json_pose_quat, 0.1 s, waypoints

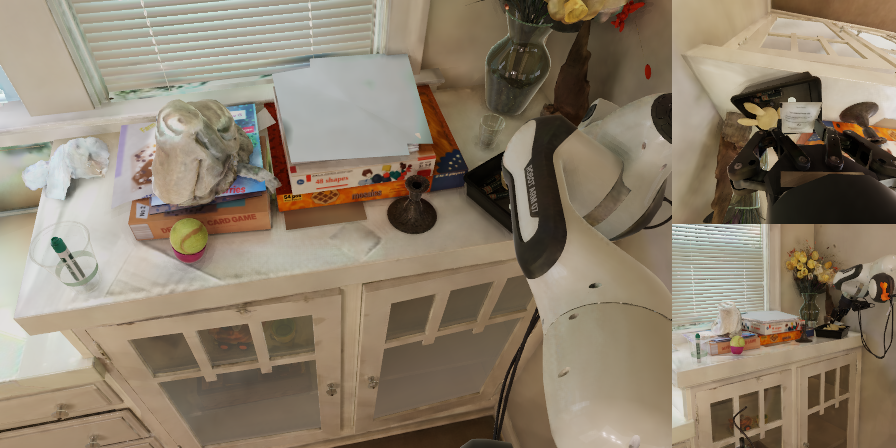R 653 -579 94, 51 -11 -85, 13 99 -6, 62. Camera 236 -7 757, 57 -26 -78, -42 -91 0
{"arm": {"position": [0.653, -0.579, 0.094], "rotation": [0.269, 0.053, 0.961, -0.044], "gripper": 0.062}}

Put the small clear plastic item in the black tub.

{"arm": {"position": [0.659, -0.590, 0.080], "rotation": [0.275, 0.052, 0.960, -0.032], "gripper": 0.023}}
